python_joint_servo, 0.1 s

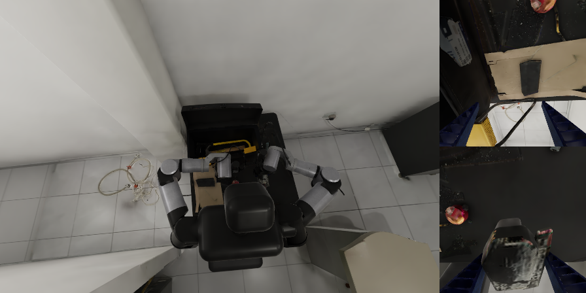R joints -56 -69 54 -121 -80 86 -28, 274 -216 188, -3 3 -100, 4 -100 -3, 70. L joints -85 40 -74 -112 73 93 92, 320 68 211, 12 10 -99, -99 10 -11, 85. Camera 49 56 1369, 35 -1 -94, -9 -100 -2
right.servo_j([-0.976, -1.203, 0.950, -2.118, -1.392, 1.508, -0.497])
right.gripper.move(0.070)
left.servo_j([-1.478, 0.699, -1.299, -1.961, 1.267, 1.620, 1.609])
left.gripper.move(0.085)

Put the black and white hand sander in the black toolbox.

right.servo_j([-1.024, -1.187, 0.918, -2.120, -1.410, 1.527, -0.420])
right.gripper.move(0.029)
left.servo_j([-1.473, 0.726, -1.342, -2.082, 1.255, 1.600, 1.510])
left.gripper.move(0.086)
